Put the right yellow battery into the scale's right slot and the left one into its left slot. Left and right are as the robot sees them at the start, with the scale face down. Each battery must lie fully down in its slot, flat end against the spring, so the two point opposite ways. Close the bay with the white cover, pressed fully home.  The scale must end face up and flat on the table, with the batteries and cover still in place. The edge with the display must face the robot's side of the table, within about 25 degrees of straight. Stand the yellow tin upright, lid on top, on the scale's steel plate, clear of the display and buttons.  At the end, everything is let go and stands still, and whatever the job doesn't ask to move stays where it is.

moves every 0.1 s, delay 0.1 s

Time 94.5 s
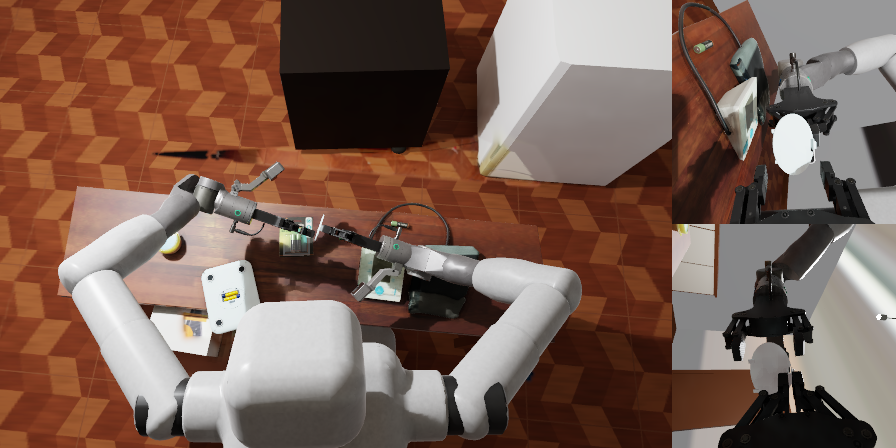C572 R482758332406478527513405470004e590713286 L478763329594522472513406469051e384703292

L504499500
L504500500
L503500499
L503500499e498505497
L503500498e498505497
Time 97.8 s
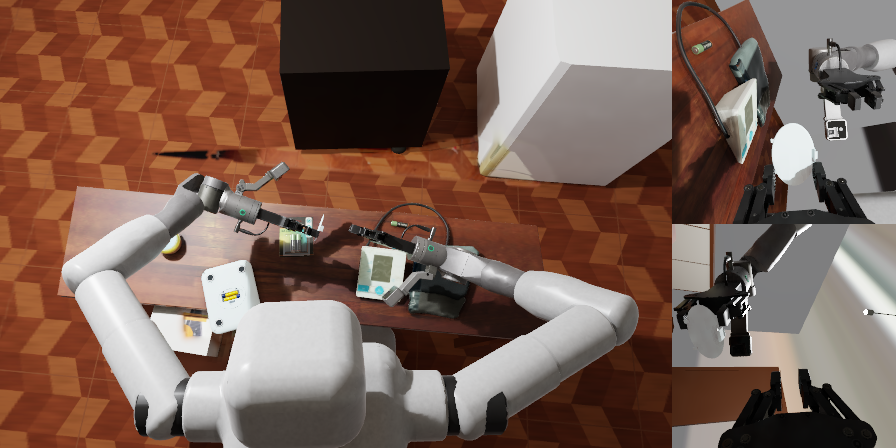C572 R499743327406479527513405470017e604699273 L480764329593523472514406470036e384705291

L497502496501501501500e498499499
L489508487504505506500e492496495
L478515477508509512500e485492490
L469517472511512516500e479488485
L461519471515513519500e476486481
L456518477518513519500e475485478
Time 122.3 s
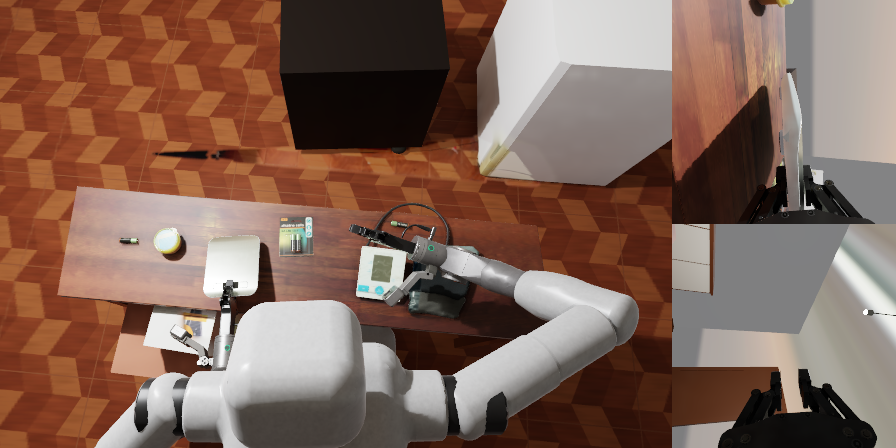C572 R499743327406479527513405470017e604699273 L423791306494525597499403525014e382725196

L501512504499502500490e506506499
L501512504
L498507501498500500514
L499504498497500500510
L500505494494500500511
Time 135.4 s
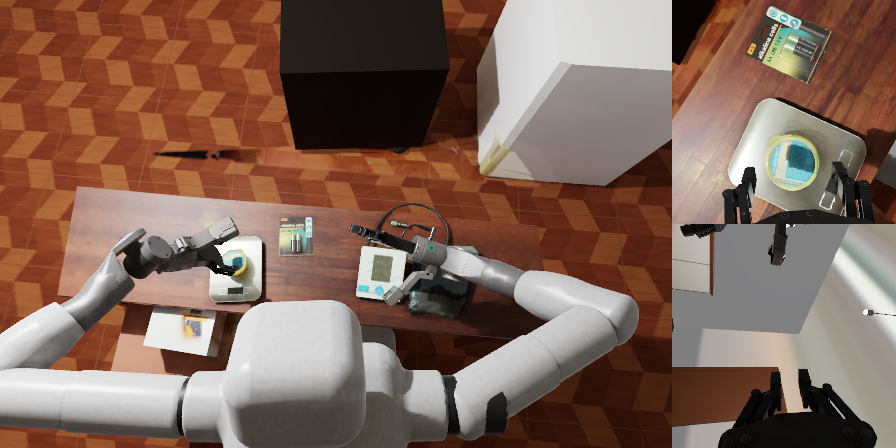C572 R499743327406479527513405470017e604699273 L425778320540589524552500414072e357687243

hold
hold
hold
hold
hold
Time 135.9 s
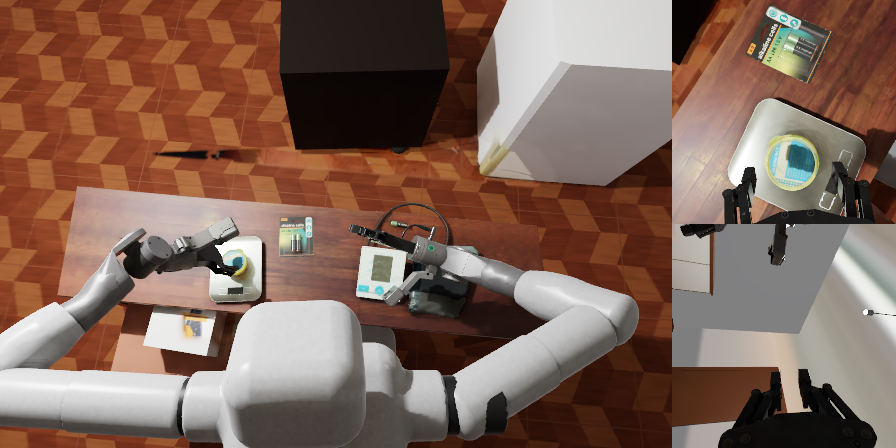C572 R499743327406479527513405470017e604699273 L425778320540589524552500414072e357687243

hold
hold
hold
hold
hold
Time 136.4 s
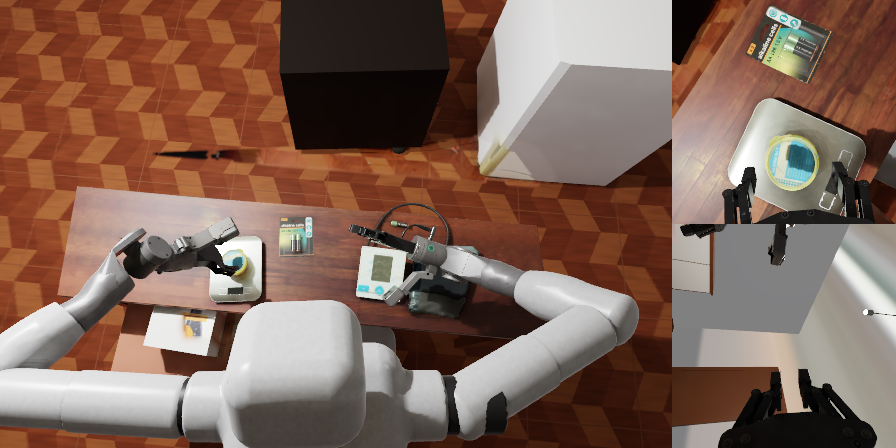C572 R499743327406479527513405470017e604699273 L425778320540589524552500414072e357687243

done
